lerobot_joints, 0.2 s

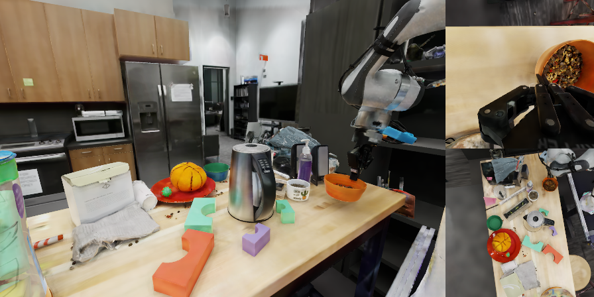R joints -6 -12 -47 -151 5 134 -45, 261 -272 101, 5 25 -97, 17 95 26, 2. Camera 58 457 370, 76 -61 -25, -63 -78 -2
{"j1.pos": -5.6, "j2.pos": -12.1, "j3.pos": -47.3, "j4.pos": -151.4, "j5.pos": 5.1, "j6.pos": 133.6, "j7.pos": -45.1, "grip.pos": 3}

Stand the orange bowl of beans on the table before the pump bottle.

{"j1.pos": -2.3, "j2.pos": -0.6, "j3.pos": -50.0, "j4.pos": -149.7, "j5.pos": 16.7, "j6.pos": 139.1, "j7.pos": -56.1, "grip.pos": 0}
